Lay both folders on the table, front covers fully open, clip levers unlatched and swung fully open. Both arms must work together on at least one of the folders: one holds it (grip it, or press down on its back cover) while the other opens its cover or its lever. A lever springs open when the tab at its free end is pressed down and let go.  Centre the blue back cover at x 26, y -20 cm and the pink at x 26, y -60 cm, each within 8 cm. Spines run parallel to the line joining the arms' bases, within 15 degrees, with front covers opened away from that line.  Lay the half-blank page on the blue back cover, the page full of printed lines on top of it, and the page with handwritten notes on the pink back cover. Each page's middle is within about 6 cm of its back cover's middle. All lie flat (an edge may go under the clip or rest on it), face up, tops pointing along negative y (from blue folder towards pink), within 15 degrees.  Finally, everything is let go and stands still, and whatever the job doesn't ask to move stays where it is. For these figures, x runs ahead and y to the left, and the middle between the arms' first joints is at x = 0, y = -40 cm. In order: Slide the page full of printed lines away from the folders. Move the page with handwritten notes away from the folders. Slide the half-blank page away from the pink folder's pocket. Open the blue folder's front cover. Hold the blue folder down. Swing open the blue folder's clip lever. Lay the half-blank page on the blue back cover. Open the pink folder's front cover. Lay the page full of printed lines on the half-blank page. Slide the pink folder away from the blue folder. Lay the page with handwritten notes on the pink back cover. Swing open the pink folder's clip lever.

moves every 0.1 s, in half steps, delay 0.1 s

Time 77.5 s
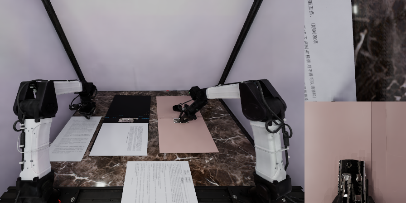C540 R545644373445584498499502600028 L391646383479598501501499600038

R514498503502508496490 L489514483495496509500
R512498504500506496490 L489514483495496509500
R507498504500504496490 L489514483495496509500
R505498503 L489514483495496509500
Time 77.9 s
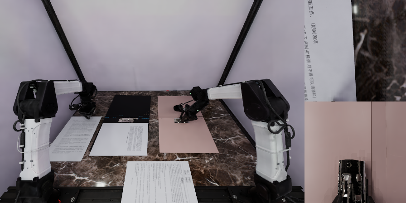C540 R546644373445583500502502600028 L391646383479598501501499600038

R506500501 L489514483495496509500
R506498501 L489514483495496509500
R504498500 L489514483495496509500
L489514483495496509500
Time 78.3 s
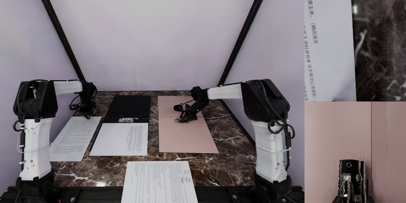C540 R546644373445584500503502600028 L391646383479598501501499600038

L489514483495496509500
L489514483495496509500
L489514483495496509500
L489514483495496509500
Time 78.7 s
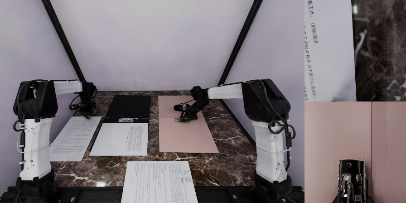C540 R547644373446584501503501600028 L391646383479598501501499600038

L489514483495496509500
R499500497500500500516 L489514483495496509500
R499500497500500500516 L489514483495496509500
R498498499500500500514 L489514483495496509500
R493494501 L489514483495496509500
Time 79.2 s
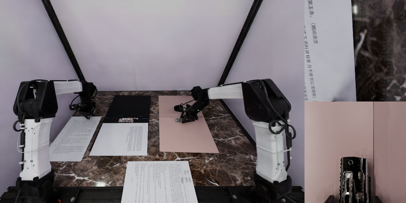C540 R548645373448586501504501600041 L391646383479598501501499600038

R491474500 L489514483495496509500
R491452500 L489514483495496509500
R488420494 L489514483495496509500
R481390493503498504500 L489514483495496509500
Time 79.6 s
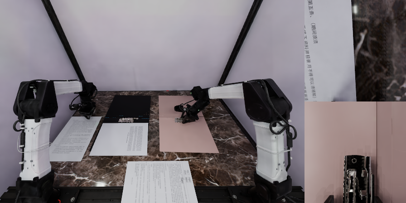C540 R549643372449586500504503600042 L391646383479598501501499600038

R456402455505496496500 L489514483495496509500
R435428412504496488500 L489514483495496509500
R414468366499496479500 L489514483495496509500
R408500342495496475500 L489514483495496509500
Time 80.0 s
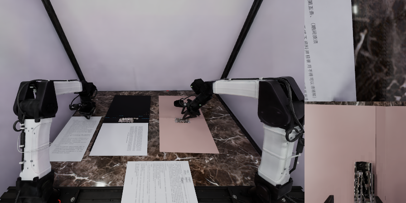C540 R544629365452588502503499600042 L391646383479598501501499600038

R413512351498502474500 L489514483495496509500
R419514366500506473500 L489514483495496509500
R418510367505508473500 L489514483495496509500
R412506365505508473500 L489514483495496509500
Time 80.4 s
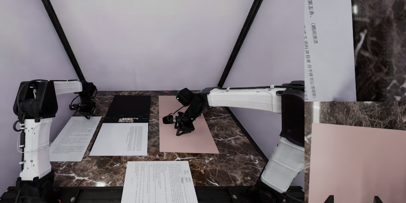C540 R531630337466594496497502600042 L391646383479598501501499600038

R416508362505510473500 L489514483495496509500
R420510364503512472500 L489514483495496509500
R443520401503514477500 L489514483495496509500
R455532439502514483500 L489514483495496509500
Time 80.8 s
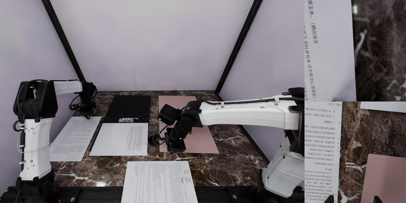C540 R518630313478598498494501600042 L391646383479598501501499600038

R473552477501514489500 L489514483495496509500
R484564501501512494500 L489514483495496509500
R484564505501506498500 L489514483495496509500
R485566503 L489514483495496509500
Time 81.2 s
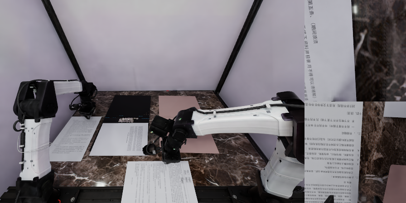C540 R515635307484599499499501600042 L391646383479598501501499600038

R486562502 L489514483495496509500
R484558501 L489514483495496509500
R483552502 L489514483495496509500
R483550502 L489514483495496509500
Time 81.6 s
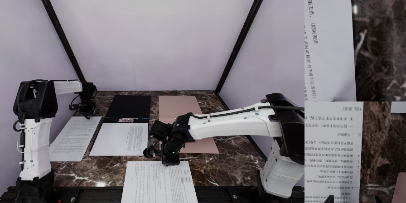C540 R515641307484599499500501600042 L391646383479598501501499600038

R486544502 L489514483495496509500
R487540500 L489514483495496509500
R488532498 L489514483495496509500
R488528498 L489514483495496509500
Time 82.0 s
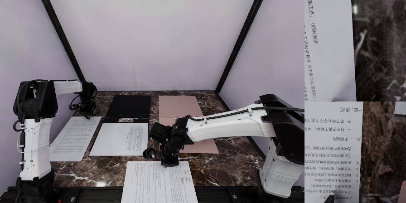C540 R514644307484599500500500600042 L391646383479598501501499600038

R492526498 L489514483495496509500
R492526498 L489514483495496509500
R493526496 L489514483495496509500
R493526496 L489514483495496509500
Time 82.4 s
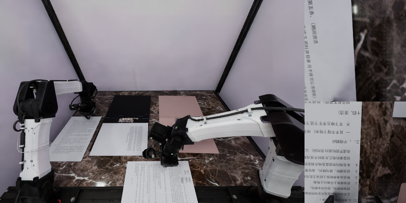C540 R514644308483599500500500600042 L391646383479598501501499600038

R495524497 L489514483495496509500
R496514500 L489514483495496509500
R497512501 L489514483495496509500
R497512501 L489514483495496509500
R497512501 L489514483495496509500
R497512501 L489514483495496509500
R497512501 L489514483495496509500
R497512501 L489514483495496509500
R497512501 L489514483495496509500
R497512501 L489514483495496509500
R497512501 L489514483495496509500
R497512501 L489514483495496509500
R497508501501500498460 L489510483495496509461
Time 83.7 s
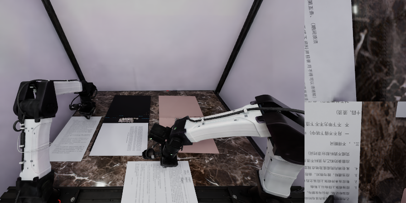C540 R514646308484599500500500600042 L391646383479598501501499600038

R497504501501500498460 L489504483495496509461
R498504504503500499475 L490506488498496508479
R503504495497500496493 L490506479494496508493
R503492495497500496493 L490492479494496508493
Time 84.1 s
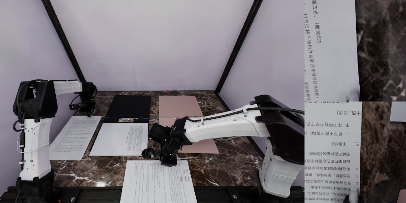C540 R513646309483599501500499600008 L390646383479598503501498600008

R505480496497500496493 L490478479492496507493
R518456500 L491444469494496508493
R531432505 L493408458494496508493
R556410513 L495366441495496509493
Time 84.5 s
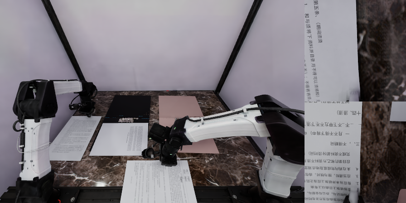C540 R513645308483599501500499600008 L390645382479598500501500600008

R578390520 L497324431501496507493
R585378531502496505493 L496298421508502506493
R595386529500492504493 L494298411512508506493
R601414532498490499493 L488314397517522502493
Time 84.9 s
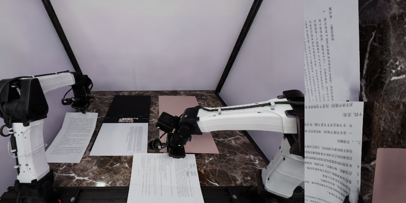C540 R522633313483599502504498600008 L391626376479598502502498600008

R602436534495490497493 L483330385520534501493
R598458551493490496493 L478344376523546499493
R589468562494488499493 L473348378528552499493
R581476578495488502493 L488360388529562497493
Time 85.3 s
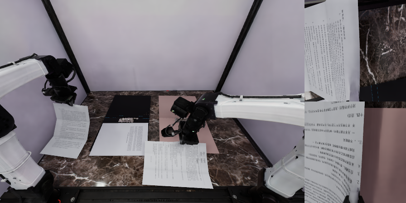C540 R537626324486599503506498600008 L389599362482596521516482597008

R573476590497486505493 L508376394527572496493
R560480597497486505493 L559416409518590496493
R553486597499486506493 L599448421510602494493
R539498590497484505493 L641478436505614496493
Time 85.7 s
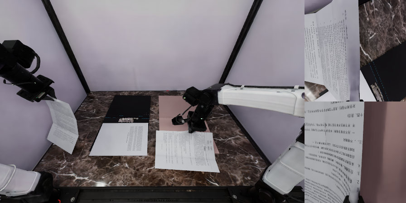C540 R550626340487599502508499600008 L390579349495591541544466583008

R528506584498484508493 L667498442501622494493
R513516579498484508493 L678506443500624496493
R503522576500486509493 L675506444502622496493
R495522567502488510493 L665516450501604503493
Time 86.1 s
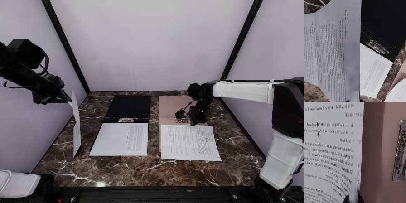C540 R556632354488599499506502600008 L415577343522590537582462543008

R489518560503490511493 L655530457499588511493
R489512544503492511493 L638558472497556528493
R487508534505492512493 L624576487499530540493
R487498525505494512493 L606588503506506550493
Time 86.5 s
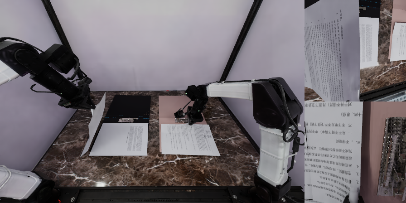C540 R557640361488599498504503600008 L443582335533592520594466499008

R487490520506494510493 L594590515511490553493
R489484512504494509493 L581590522514482548493
R489482508503494508493 L575584525517480540493
R491480504501496507493 L568574529520480526493
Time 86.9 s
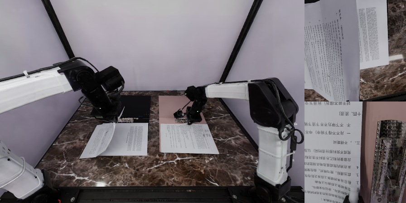C540 R557642363487599500503501600008 L461599332510598514599491491008

R492480503500496509493 L566570530520482513493
R492480503500496509493 L563570526521484504493
R492480503501496507493 L561576522518486500493
R494480503501496507493 L562586516514488503493
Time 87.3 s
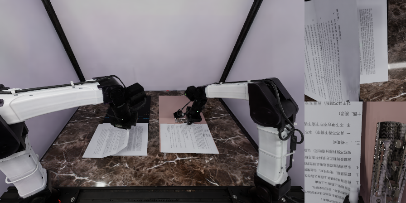C540 R556642363487599500503501600008 L472611333502598517600499494008

R494482503 L562592514512490502493
R496484503 L558586514512490502493
R498488499 L549576514511492501493
R501492498 L536558514511492501493
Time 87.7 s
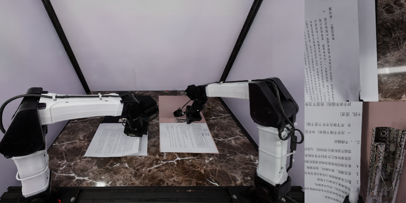C540 R555641364484599500501500600008 L484628333501598518600500495008

R501492498 L525548513511492501493
R500492500 L517538511513492500493
R502492501 L513534509512494502493
R501492503 L507528508512494504493
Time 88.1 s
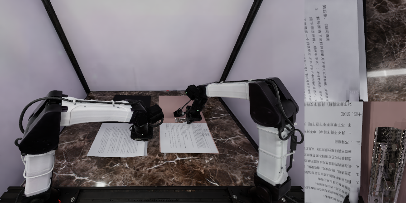C540 R555641364484599499501501600008 L489636334502598519600499496008

R501494503 L500522509509494505492
R499494502 L495512509509494505493
R499494502 L491502509509494505493
L489500508509494505493
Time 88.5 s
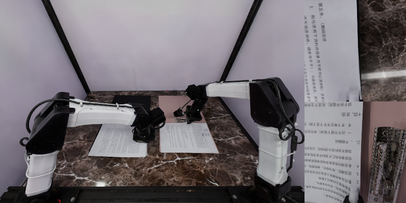C540 R555640364483599499501501600008 L491640334503598520600498496008

L486500506508494506493
L486500506508494506493
L486500506508494506493
L487500504508496506493
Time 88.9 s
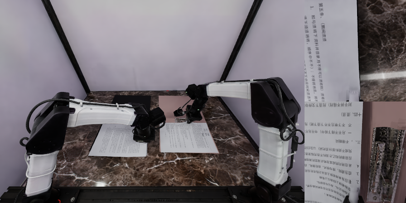C540 R555640364483599500501500600008 L491640334503598521600498497008

L488500501504498505493
L494498499
L497496501
L502494501
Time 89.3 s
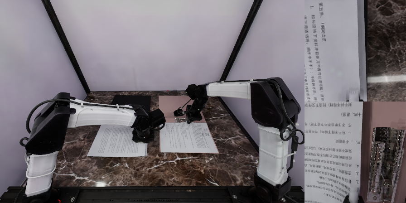C540 R555640364483599500501500600008 L489641335500597523600501498008

L502494501
L503494499
L503494499
L503494499
L503494499
L503494499
L502494501
R503502499498500499517 L503494499500500500531
R503502499498500499517 L502494501500500500531
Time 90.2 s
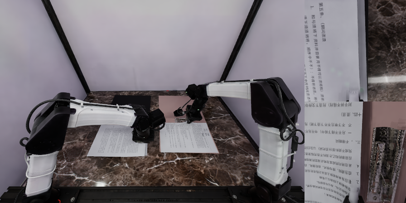C540 R555640364483599500501500600008 L489641335499597523600501499008

R500494500498500499515 L502490501500500500526
R499488502 L504488502
R495460504501508498500 L502450501
R490436506501518498500 L499416502
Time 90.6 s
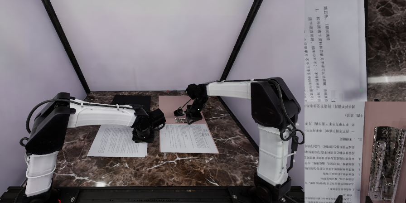C540 R555639364484599499501501600024 L489640335499597523600501499038

R479444510499544497500 L459404501504498497500
R471458512498570495500 L415406499
R460480511497590494500 L358430496504496500500
R456492511495602493500 L323454498504494505500
